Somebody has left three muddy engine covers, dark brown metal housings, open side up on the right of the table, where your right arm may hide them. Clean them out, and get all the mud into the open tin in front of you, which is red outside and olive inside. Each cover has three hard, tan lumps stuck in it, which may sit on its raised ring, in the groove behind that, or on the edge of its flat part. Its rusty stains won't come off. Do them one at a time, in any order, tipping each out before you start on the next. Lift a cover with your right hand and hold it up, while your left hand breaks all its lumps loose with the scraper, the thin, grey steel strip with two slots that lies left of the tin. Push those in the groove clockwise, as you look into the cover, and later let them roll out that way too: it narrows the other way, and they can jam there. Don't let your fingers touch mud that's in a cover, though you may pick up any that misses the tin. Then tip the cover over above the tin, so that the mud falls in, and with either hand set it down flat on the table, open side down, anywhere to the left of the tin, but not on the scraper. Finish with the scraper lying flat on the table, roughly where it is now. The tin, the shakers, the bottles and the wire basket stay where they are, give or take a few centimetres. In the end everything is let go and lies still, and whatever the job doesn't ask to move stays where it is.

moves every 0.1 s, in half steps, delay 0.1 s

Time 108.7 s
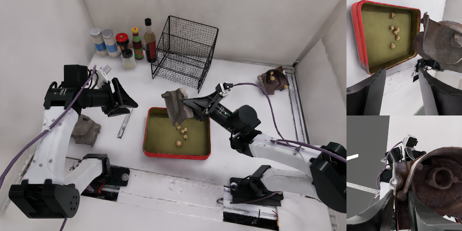C560 R509635344419479555489597520023 L466651348571556543563423497050

R500496498 L552434493519512458500
R500496498 L558438496519516458500
R500496498 L557448503520516460500
R500496498 L558454506518518462500
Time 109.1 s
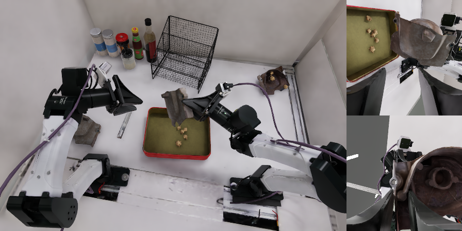C560 R509635344419479555489597520023 L473643347580541543549413491050

R500496498 L546460506519514468500
R500496498 L540462509520512474500
R500496498 L534470510519510479500
R500496498 L532476509519512481500
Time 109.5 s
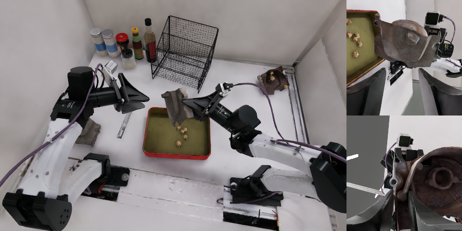C560 R509635344419479555489597520023 L479640348587529540537408487050

R500496498 L528482509517510483500
R500496498 L526486510516510485500
R500496498 L526486508516510485500
R500496498 L523488506516510487500
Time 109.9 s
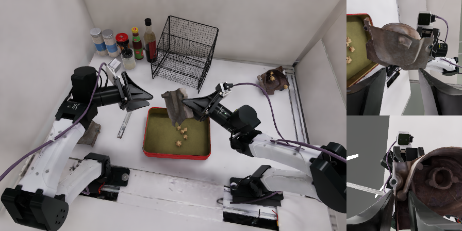C560 R509635344419479555489597520023 L482639349589523539531407483050

R500496498 L521490505514508487500
R500496498 L516490501512508490500
R500496498 L512488498513506492500
L508490497513506494500
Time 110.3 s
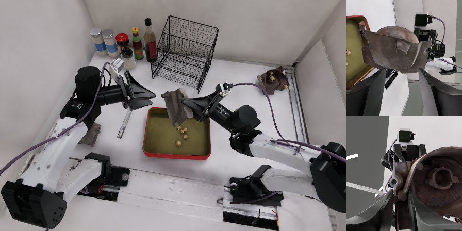C560 R509635344419479555489597520023 L484638350591520538528406482050

L508494497511506494500
L507494495512506496500
L507496495510506496500
L505494495510504496500
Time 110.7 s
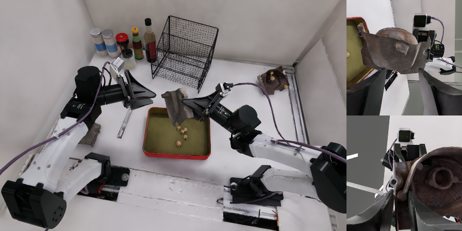C560 R509635344419479555489597521023 L485638350591518537527406480050

L504492497510504496500
L502492498508502497500
L500492498
L500496498
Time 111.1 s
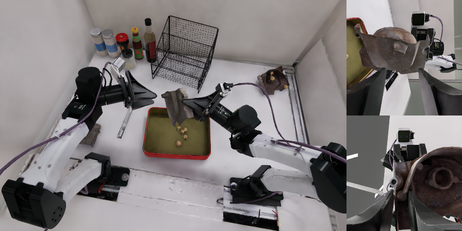C560 R509635344419479555489597521023 L485638350592516536525406477050

hold
hold
L500504502
L500504502
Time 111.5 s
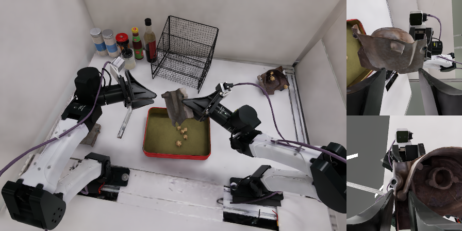C560 R509635344419479555489597521023 L485637349592514536524406475050

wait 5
L507508507
L514512512
L525514518500500498500
L528512524
L527506526508496497500
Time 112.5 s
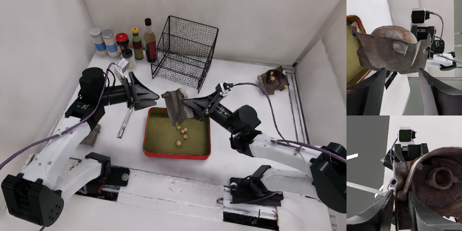C560 R509635344419479555489597521023 L488640349593516533524406478050

L524498524510494496500
L520492523510492496500
L518490521510492498500
L516490522508494499500
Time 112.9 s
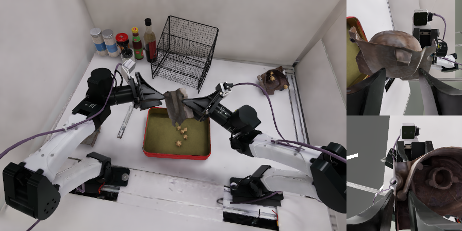C560 R509635344419479555489597521023 L492641351594515532523405477050

L512492520506494499500
L512490520506494499500
L511486518508494497500
L509482515510494496500
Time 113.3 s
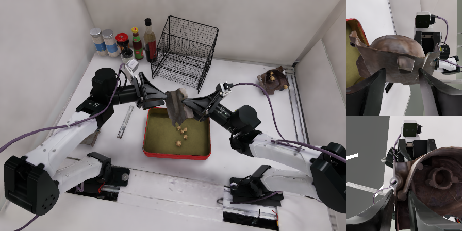C560 R509635344419479555489597521023 L495643352593516532524406478050

L504482513510494496500
L500482512508494497500
L500486512508496499500
L500486510506496499500
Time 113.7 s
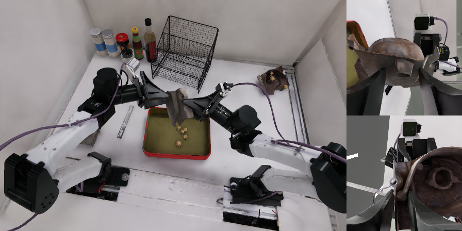C560 R509635344419479555489597521023 L496642353593515533524406477050

L500486510508496499500
L499484508508496499500
L499486506506498499500
L499488504
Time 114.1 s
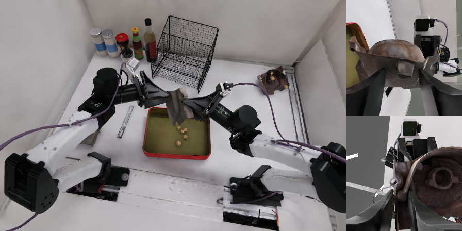C560 R509635344419479555489597521023 L495642354593515535524406477050

L500488502
L500488502
L500492502
hold
